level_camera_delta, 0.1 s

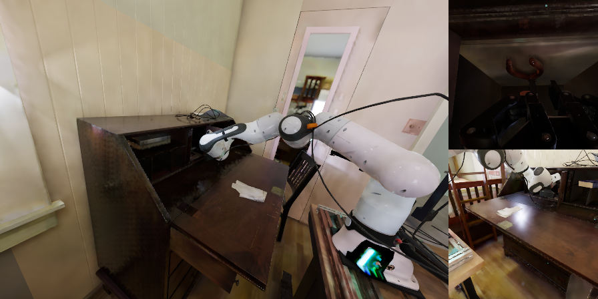R -179 382 960, -72 56 41, -50 -1 -86, 23. Camera 419, 5 33 94, 99 -16 0

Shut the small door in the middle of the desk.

R543490479500500498499
